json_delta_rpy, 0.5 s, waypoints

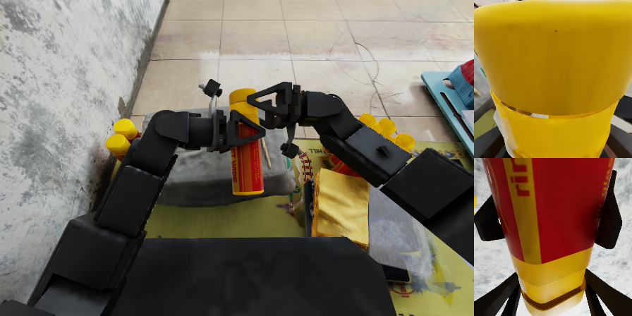R 530 -5 447, -4 99 15, -39 -15 91, 64. L 476 -13 417, 11 -96 -27, -39 -29 88, 63. Base. Camera 219 23 775, 49 0 -87, -1 -100 0

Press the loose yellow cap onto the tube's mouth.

{"right": {"position": {"x": 2.4, "y": 6.6, "z": -0.1}, "rotation": {"roll": -1.2, "pitch": 0.1, "yaw": 1.6}, "grip": 0.59}, "left": {"position": {"x": 0.9, "y": 0.5, "z": 0.5}, "rotation": {"roll": 0.0, "pitch": -0.1, "yaw": 0.1}, "grip": 0.53}, "base": {"forward": 0.0, "left": 0.1, "turn_left": 0.0}}
